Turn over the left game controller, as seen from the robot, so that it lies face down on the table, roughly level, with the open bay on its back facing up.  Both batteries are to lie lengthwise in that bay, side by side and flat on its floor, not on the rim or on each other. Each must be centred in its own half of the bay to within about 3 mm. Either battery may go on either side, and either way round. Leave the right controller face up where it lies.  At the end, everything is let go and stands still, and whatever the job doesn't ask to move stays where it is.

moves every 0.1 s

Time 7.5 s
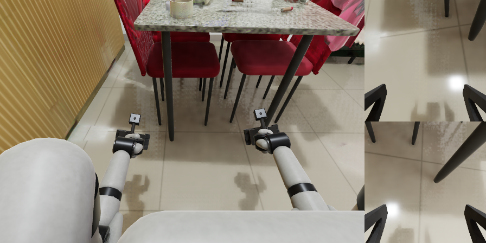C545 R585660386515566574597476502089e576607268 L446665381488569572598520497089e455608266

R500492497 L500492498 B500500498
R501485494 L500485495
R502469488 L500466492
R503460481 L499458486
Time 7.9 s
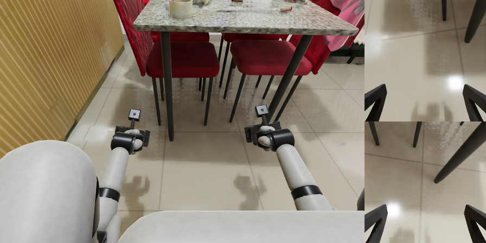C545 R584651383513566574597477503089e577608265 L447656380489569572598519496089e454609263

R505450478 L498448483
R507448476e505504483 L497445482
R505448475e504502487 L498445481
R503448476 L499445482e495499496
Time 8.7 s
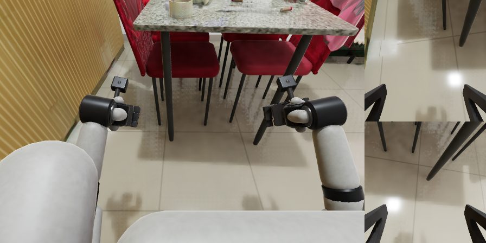C545 R583608367511568573597477507089e586605262 L447612367490570570598519495089e446605262

R499434500500495498500 L504435499500505501500
R502434501502494496500 L502436500502507502500
R504456500499498497500e521460509 L499457499499503502500e478461508
R506451501501498496500 L497451500501504503500
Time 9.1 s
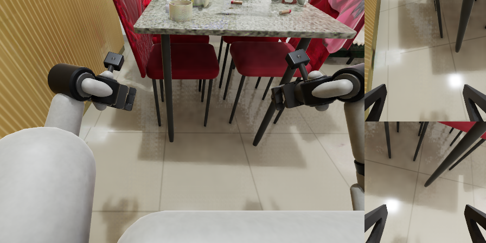C546 R587588365509567574596474512089e600592266 L453592366495569572597521487089e439593268

R500469500498500499500 L503470498498501501500
R502458499500497498500 L502459498500505501500
R503465499498501498500 L501467498498501501500
R503454500500497498500 L502456499500505501500
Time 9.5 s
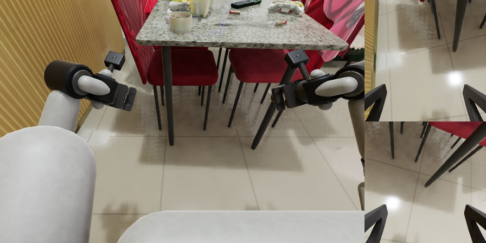C546 R582586371505568573595474518089e600587274 L449589372497570571596521483089e434588274

R500465500498501499500 L502466499498500501500
R502453501501498498500 L502456499500504501500
R502466500500500498500 L501468499499502501500
R503479500498503498500 L501480499497499501500
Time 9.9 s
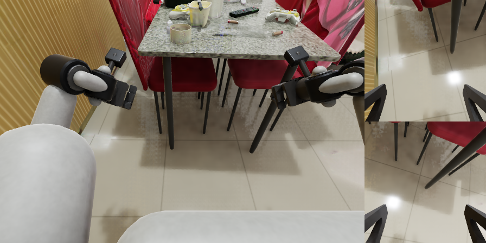C546 R582585363505568573594473519089e601586266 L450588365499570571595523479089e430587268

R503466500499500498500 L501467499499502501500
R499471498498500499500 L504472497498501500500
R503454500500498498500 L501457498500504501500
R502465500499501498500 L501467499499500501500
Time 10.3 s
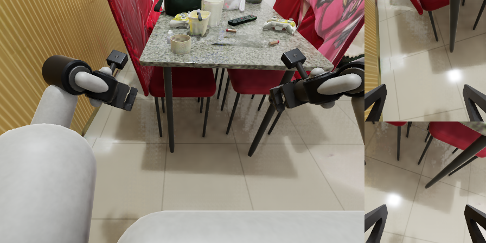C546 R586584363502570571593473523089e608584267 L456587364500572570595523477089e436585268

R503453501500497498500 L502457499500504501500
R502465500499501498500 L502467499498501501500
R502454500500498498500 L503457498499505501500
R501465500499501499500 L501467498499500501500
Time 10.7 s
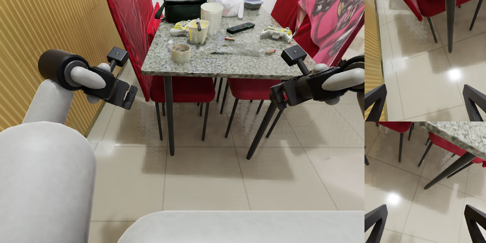C546 R580583364500571571592472528089e606581269 L453586365502572569593524473089e429582270

R502456500500497498500 L502457499500504501500
R502466501499501498500 L502469498498500501500
R500457500498499498500 L502458498499504501500
R500468500 L502467499498501501500
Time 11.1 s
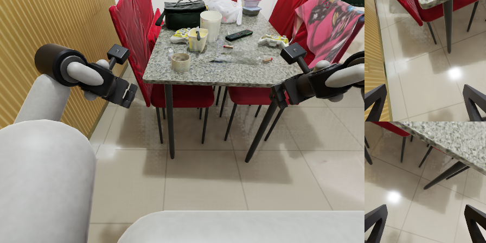C545 R576579365499572570591472530089e604576271 L450582367504573568592524469089e422578273

R500466500498496496500 L505465498497504502500
R497467499496492496500 L506462498496507503500
R495472499495486495500 L510466497495513504500
R495477501496484494500 L510474499496515506500
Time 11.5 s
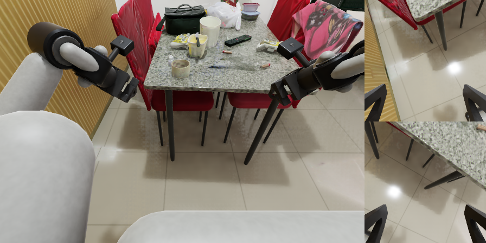C546 R576580363490576565583470548089e617566270 L458580362509577564587525458089e422568270

R497489499494483493500 L512488498494517506500
R499489499494483492500 L509490498495518506500
R500487500495484492500e510427492 L508487499496518506500e486426492
R498484502496484493500e503440495 L509488498495518507500e495436495
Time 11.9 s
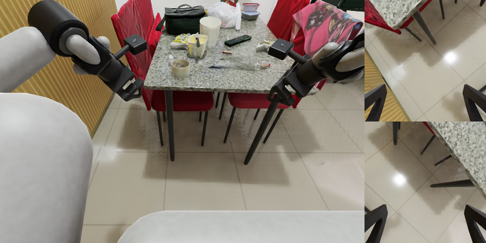C546 R572580360480583552565472571089e624542268 L464579361519583552571526434089e414544268

R500482503496484493500 L509486498495518507500
R497480504497483493500 L511483501496518506500
R494484502496482494500 L513486499495518505500
R494486501496482494500 L514488498495518504500
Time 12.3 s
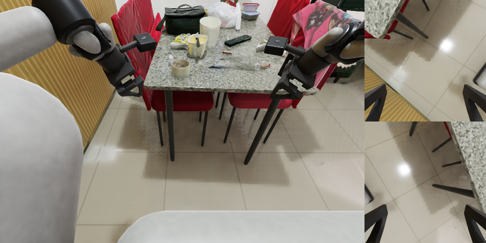C546 R569576360475589539542474587089e623531268 L468576360523589540550525417089e416531269

R494485502496483494500 L516487499495519504500
R493485502495483495500 L517489499495519504500
R491485502495482495500e494489507 L517488498495519504500
R491486502496482495500e494490508 L517489497495520505500e509486508
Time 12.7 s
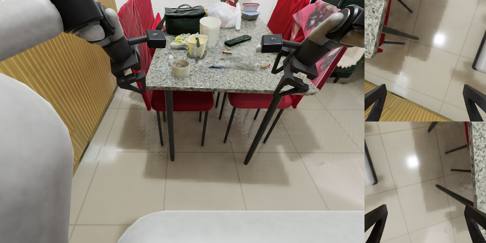C546 R567574358474594523517481597089e621528270 L474573359526593527525520405089e418527271

R491485502496482495500 L517490498494520505500e509488510
R492484503496482495500 L517488498494519505500
R491488501495482495500 L517488498494519504500
R490489501495482495500 L517490497494519504500
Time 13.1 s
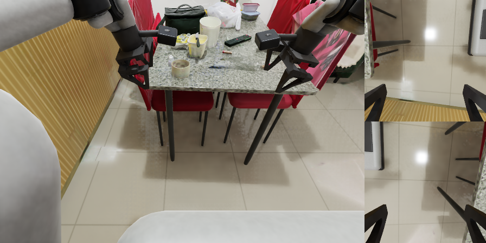C546 R563570358476597509489488599089e619527274 L479570359525596512498513401089e422524276

R491488501496483495500 L515493497494518505500
R492489502496485496500e490490512 L515493496495516504500
R494491502497489497500e491486508 L512494497496513503500
R495489503498492498500 L508495497497510502500e509488505
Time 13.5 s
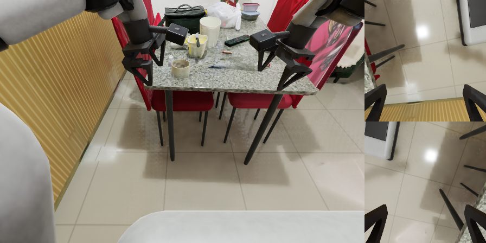C546 R561569357480598498470496595089e615526278 L484568358521598502478506403089e425524280

R495487503499492498500 L507496498497509502500e510484504
R495491502499491498500 L508492499497509502500
R497493502499493498500e492485504 L509491499498509502500
R497492503499494498500e491480503 L508495497497508502500
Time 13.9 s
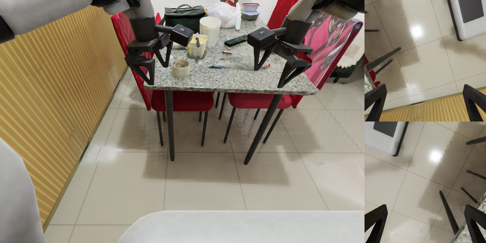C546 R560568356484598491460501591089e613524280 L486567357518598495467502406089e428520282

R496488504500495498500 L506496498498507502500e509487503
R496487505502497499500 L503496499499504501500e507486500
R498493502 L503494500
R500496502 L502495501
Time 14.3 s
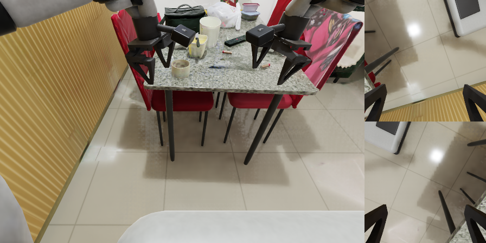C546 R558566357485598491456501590089e611521281 L487567357515599493463499407089e430517283

R501496502 L502497500
R501496503 L502497499
R501497503 L502497499
R501497502 L502498500
R500497502 L501498500
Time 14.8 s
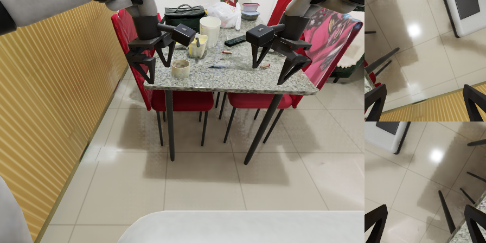C546 R559566357485598491456501590089e611521281 L487567357516599493463500407089e430517283

R500497502
R500497501
R500498500
hold
B505499500
B510499500
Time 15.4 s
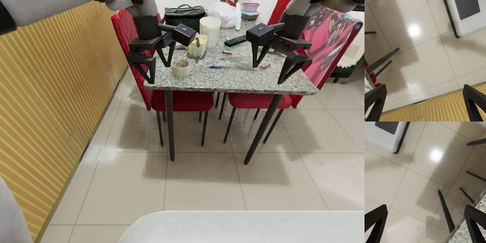C546 R559566357485599492456501590089e611521282 L487567357516599493462500407089e430517283

B515498500
B518497500
B519497500
B519497500
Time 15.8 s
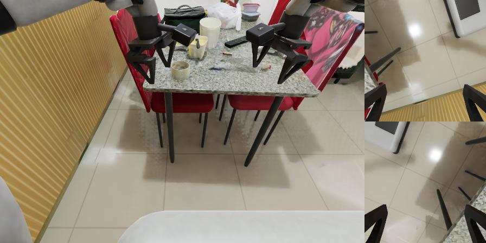C546 R558564357485599492458501591089e609520280 L487565359516599493460500408089e428516286

B519497500
B520496500
B520496500
B520496500
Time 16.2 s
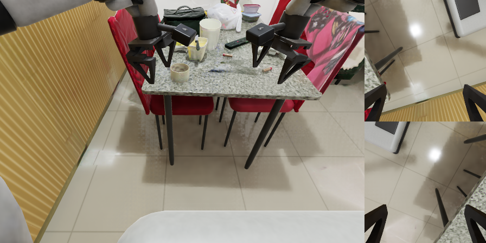C545 R561563360485599492457501591089e613518283 L490564361516599493461500408089e432515287

B520496500
B519497500
B519497500
B519497500
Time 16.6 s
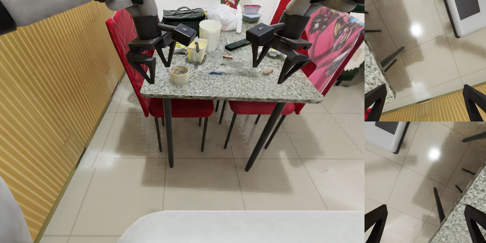C546 R560565355485599492458501591089e611520279 L488566357516599493461500408089e430516283

B519496500
B519496500
B520496500
B520496500
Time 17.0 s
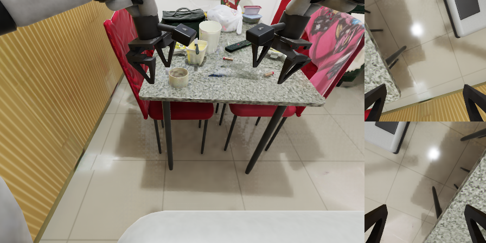C546 R557564357485599492458501591089e609519281 L486565359516599493461500408089e428516285

B520496500
B519497500
B519497500
B519497500
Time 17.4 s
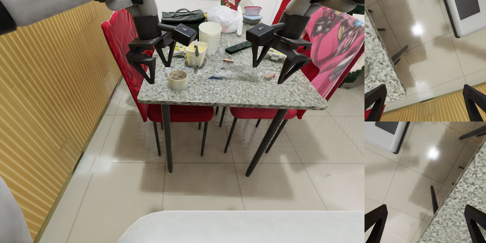C546 R554567353485599492460501592089e604523275 L482568356515599493459500409089e423519284

B519496500
B520496500
B520496500
B520496500
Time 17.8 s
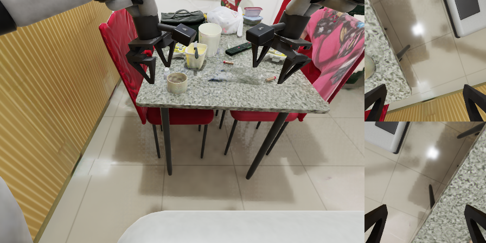C546 R558566357485599492457501590089e610522280 L486567358516599493461500408089e429518284

B519497500
B519497500
B519497500
B519496500
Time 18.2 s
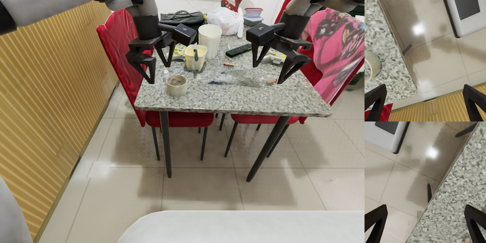C546 R557567358485599492456501590089e610523282 L486568358516599493462500407089e429519284

B520496500
B520496500
B520496500
B520496500
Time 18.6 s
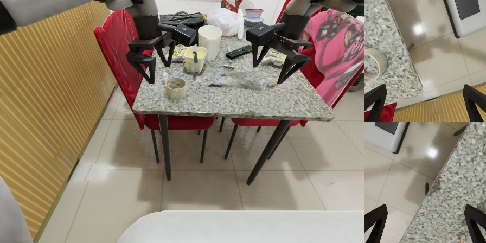C546 R555563361485599492458501591089e607519284 L484564363516599493460500408089e425515290

B519497500
B519497500
B519497500
B519496500
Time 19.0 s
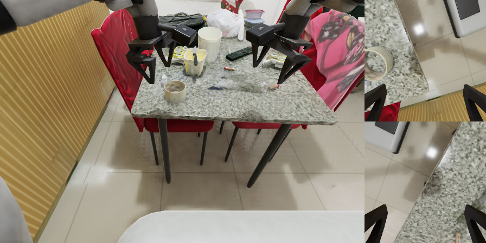C545 R559561359485599492459501591089e610517281 L488563361515599493459500409089e428513289

B519496500
B519496500
B520496500
B520497500
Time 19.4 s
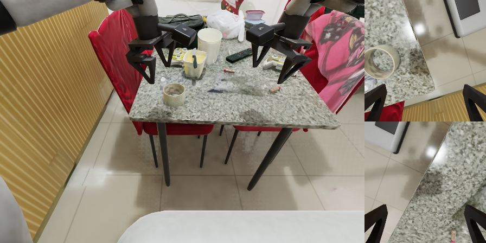C545 R557570359485599492458501591089e608526282 L485571361516599493460500408089e427522288

B520497500
B519497500
B519496500
B519496500
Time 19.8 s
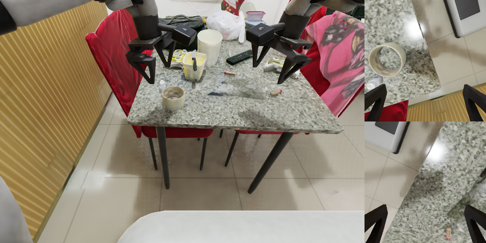C545 R555563359485599492457501590089e608519283 L484565359516599493462500408089e426515286

B519496500
B520496500
B520496500
B520496500
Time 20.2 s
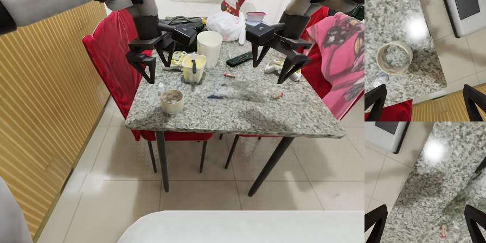C546 R561567357485599492458501591089e612523280 L490569359516599493461500408089e431519286

B519497500
B519497500
B519497500
B519496500
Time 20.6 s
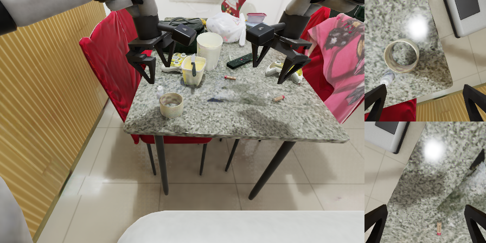C546 R554564359485599492457501590089e606520282 L483565360516599493461500408089e425516286

B520496500
B520496500
B520496500
B519497500
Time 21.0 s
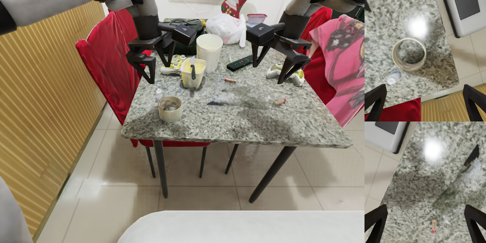C545 R558566358485599492458501591089e610521281 L486567359516599493461500408089e428518285

B519497500
B519497500
B519496500
B520496500
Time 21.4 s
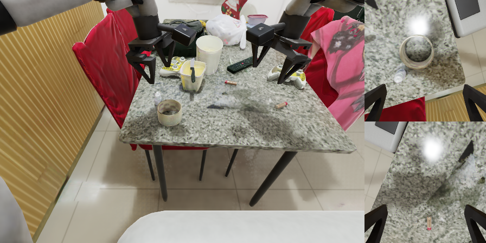C546 R558569359485599492458501591089e610524282 L487570360516599493461500408089e429520287

B520496500
B520496500
B519497500
B519497500
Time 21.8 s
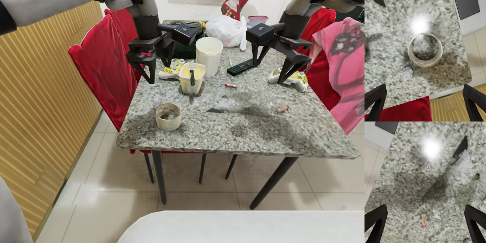C546 R555565356485599492458501591089e606521279 L484566357516599493461500408089e425517284

B519497500
B519496500
B520496500
B520496500
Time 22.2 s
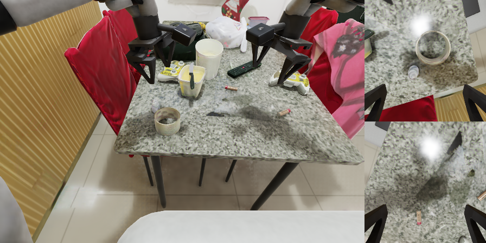C546 R556565358485599492457501590089e608521282 L484566359516599493461500408089e427517285

B520496500
B520496500
B519497500
B519497500
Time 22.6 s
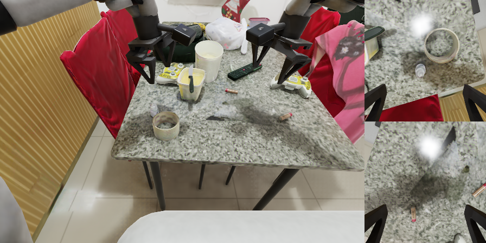C546 R556564358485599492457501591089e608519281 L485565359516599493461500408089e427515285

B519497500
B519496500
B519496500
B519496500
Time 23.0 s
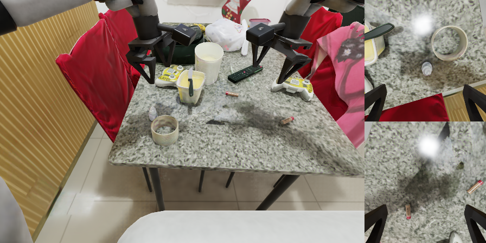C545 R557565355485599492457501590089e609521278 L485566355516599493461500408089e428517282

B519496500
B520497500
B520497500
B520497500
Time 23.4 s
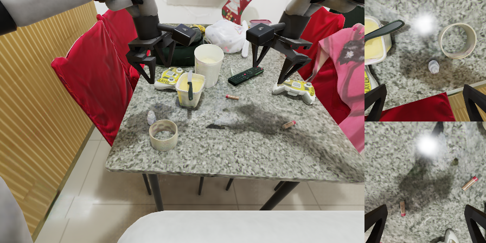C546 R563564356485599492459501591089e613519279 L491565359516599493460500409089e432515286

B520496500
B519496500
B519496500
B519496500
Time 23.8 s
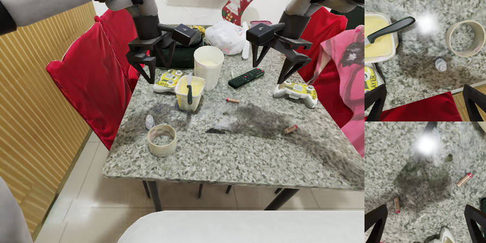C545 R557562359485599492458501591089e609518282 L486563361516599493461500408089e427514287

B519496500
B520497500
B520497500
B520497500
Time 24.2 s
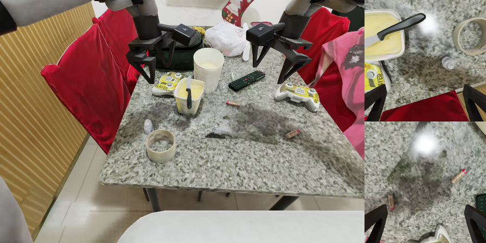C546 R557566358485599492457501590089e609521282 L485567359516599493462500408089e428517285

B519496500
B519496500
B519496500
B519496500
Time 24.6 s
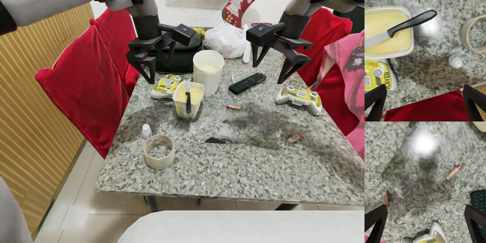C545 R557563356485599492457501590089e609519280 L486564357516599493461500408089e428515284

B520497500
B520497500
B520497500
B519496500
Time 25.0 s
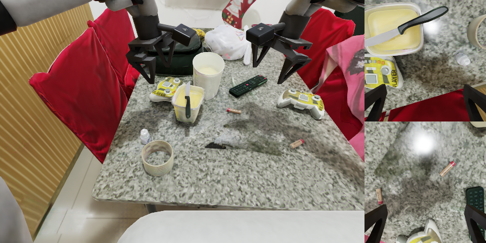C546 R558565356485599492458501591089e610521279 L487566357516599493461500408089e429517284

B519496500
B519496500
B519496500
B519497500
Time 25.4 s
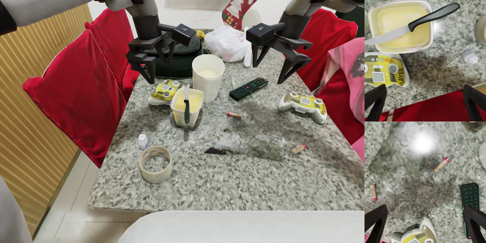C546 R556566357485599492458501591089e607522281 L484567358516599493461500408089e426518285

B519497500
B520497500
B520496500
B520496500
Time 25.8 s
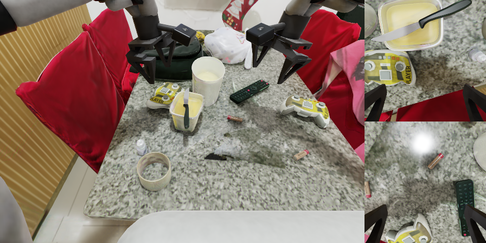C546 R556565356485599492458501591089e608521280 L485567358516599493461500408089e427517284

B520496500
B514497500
B509498500
hold
